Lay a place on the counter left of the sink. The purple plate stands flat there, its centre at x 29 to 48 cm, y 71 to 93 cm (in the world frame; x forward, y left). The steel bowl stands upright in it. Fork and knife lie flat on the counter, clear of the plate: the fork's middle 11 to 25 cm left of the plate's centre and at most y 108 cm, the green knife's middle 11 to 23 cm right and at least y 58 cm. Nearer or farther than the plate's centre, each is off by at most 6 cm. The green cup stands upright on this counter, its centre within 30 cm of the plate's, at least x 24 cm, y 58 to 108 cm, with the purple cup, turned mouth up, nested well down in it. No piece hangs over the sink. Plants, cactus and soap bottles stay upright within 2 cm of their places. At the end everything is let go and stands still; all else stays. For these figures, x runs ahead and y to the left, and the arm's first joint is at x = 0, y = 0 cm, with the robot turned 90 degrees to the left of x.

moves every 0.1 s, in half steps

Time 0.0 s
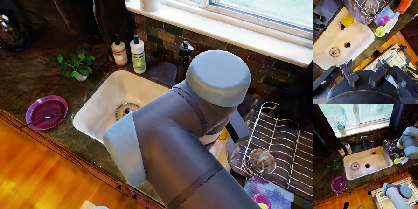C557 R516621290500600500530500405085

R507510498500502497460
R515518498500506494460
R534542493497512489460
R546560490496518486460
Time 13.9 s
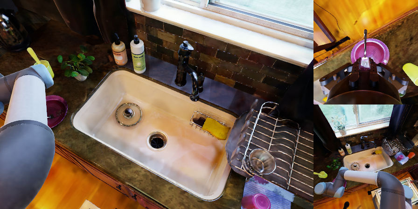C557 R369681359513599508446500584026

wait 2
R497508497
R494518497500502500500
R490538493
R488552492500506500500
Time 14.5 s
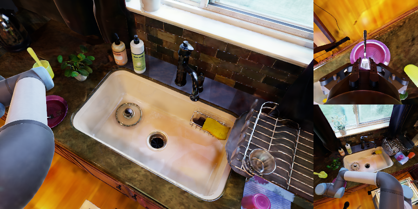C557 R368685359513599508446500584026

R491554492
R496546496
R500536500
R501532501
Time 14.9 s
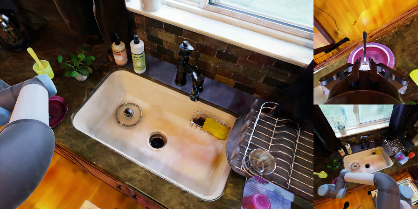C557 R367692358513599508448500585026

R504528501
R504524501
R504516501
R501508501
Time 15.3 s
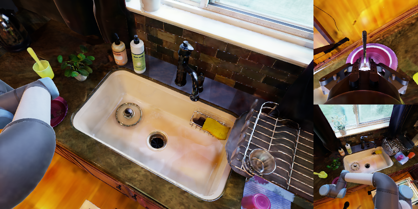C557 R367696358513599508448500585026

hold
hold
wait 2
R501500501500500500474
R501500501500500500474
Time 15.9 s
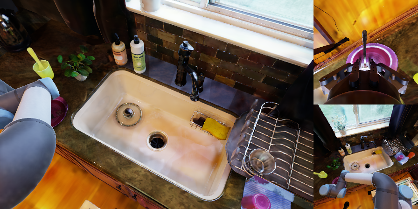C557 R367696359513599508448500585018

R501500501500500500474
R500500500500500500490
R500500500500500500493
R500500500500500500493
R500486500500500500493
R500474500
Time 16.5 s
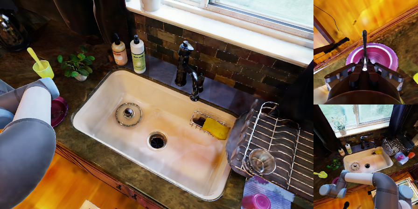C557 R367695358514599508448501585007

R492450503
R481432507
R474436511
R475452510
